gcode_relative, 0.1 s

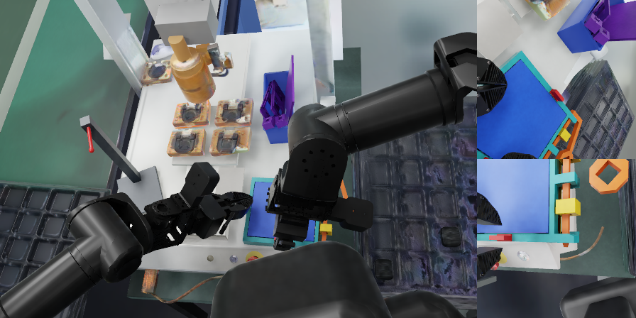R 324 -20 68, 12 23 -97, -91 40 -1, 26. L 421 30 58, 27 -68 -68, -93 -37 1, 0. Camera -1 -9 967, 50 3 -86, -25 -95 -18

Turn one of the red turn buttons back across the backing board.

T1 G91 G1 X-0.3 Y-0.5 Z-5.1 A0.0 B0.0 C0.0 S26.4
T2 G91 G1 X0.3 Y-0.6 Z-4.5
